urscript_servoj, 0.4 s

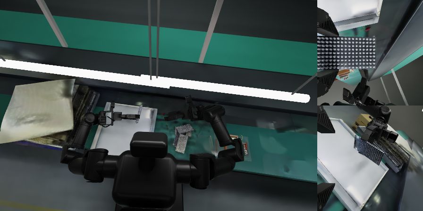R joints -27 -50 17 -108 -75 69 37, 411 -89 181, 1 90 -44, 70 -32 -64, 95. L joints -13 45 -6 -98 98 72 -16, 410 110 151, 16 -94 -30, -31 -33 89, 68. Camera -147 -40 1260, 52 0 -86, 5 -100 2
servoj([-0.4647, -0.8709, 0.2970, -1.8843, -1.3130, 1.2001, 0.6379]) # right
rq_move(31) # right
servoj([-0.2336, 0.7808, -0.0968, -1.7028, 1.7085, 1.2636, -0.2781]) # left
rq_move(95) # left

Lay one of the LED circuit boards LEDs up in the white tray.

servoj([-0.5527, -0.9313, 0.3996, -1.9491, -1.1534, 1.1881, 0.7371]) # right
rq_move(32) # right
servoj([-0.2734, 0.8817, -0.1467, -1.7184, 1.8144, 1.2375, -0.1148]) # left
rq_move(122) # left
